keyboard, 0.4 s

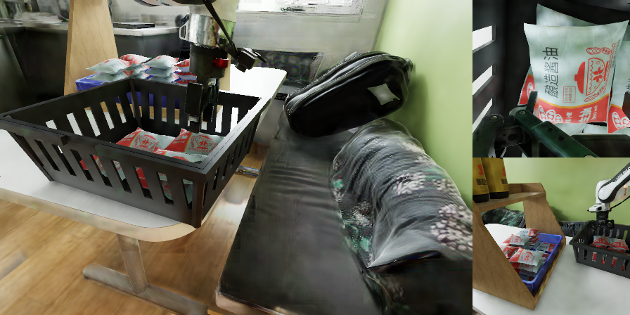R -71 226 508, -12 99 -9, -20 -11 -97, 87. Camera 323, 2 51 86, 100 -4 0

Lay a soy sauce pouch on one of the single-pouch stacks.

-
